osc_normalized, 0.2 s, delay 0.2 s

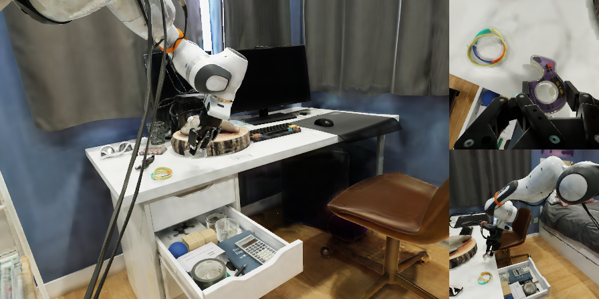R 608 432 76, -21 47 -86, 95 29 -7, 50. Camera 122 -393 342, 56 78 -28, 79 -60 -8

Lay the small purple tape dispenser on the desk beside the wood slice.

[0.018, 0.033, -0.056, 0.006, 0.001, -0.003, 0.78]
